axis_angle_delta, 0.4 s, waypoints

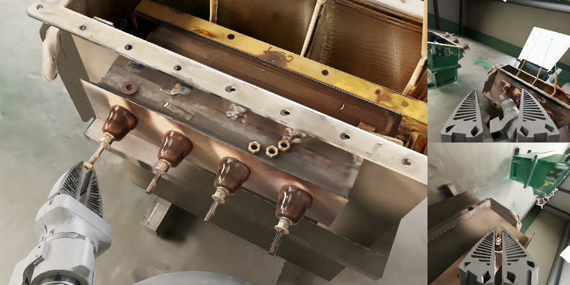R 524 201 766, 84 21 -49, 25 66 71, 16. L 353 263 976, 93 0 -37, 13 -94 32, 119. Camera 246 -39 1433, 47 5 -88, 10 -100 0

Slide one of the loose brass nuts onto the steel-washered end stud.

right position: 0.6 -0.3 -0.2; rotation: 0.28 0.83 -0.47 0.6; gripper: 1.1
